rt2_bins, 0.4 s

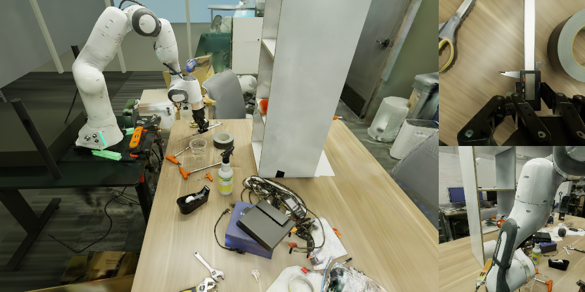R 463 244 82, 15 10 -98, 68 -74 3, 30. Camera 579 -1000 872, -1 80 -59, 100 1 0

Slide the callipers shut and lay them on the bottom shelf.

0 155 132 150 107 141 182 255
